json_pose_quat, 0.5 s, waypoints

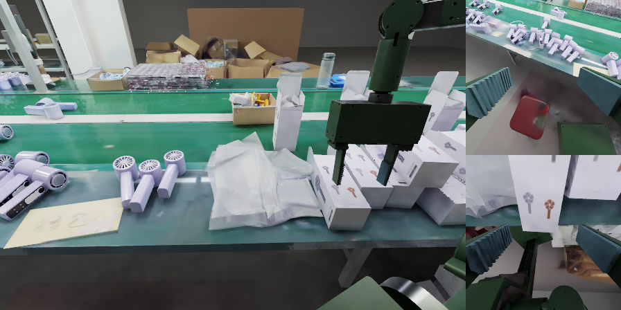R 327 -408 128, -18 12 -98, -45 -89 -2, 86. L 422 473 284, 77 -1 -63, 1 -100 4, 86. Base. Head -27 34. Camera 131 -24 420, 74 -37 -56, -45 -89 0
{"right": {"position": [0.327, -0.408, 0.128], "rotation": [0.036, -0.967, 0.228, 0.104], "gripper": 0.086}, "left": {"position": [0.422, 0.473, 0.284], "rotation": [0.015, 0.904, 0.015, 0.427], "gripper": 0.086}, "base": [0.000, 0.000, 0.000], "head": [-0.464, 0.598]}

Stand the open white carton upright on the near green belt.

{"right": {"position": [0.328, -0.406, 0.118], "rotation": [0.030, -0.961, 0.242, 0.127], "gripper": 0.085}, "left": {"rotation": [0.014, 0.904, 0.015, 0.428]}, "head": [-0.463, 0.598]}
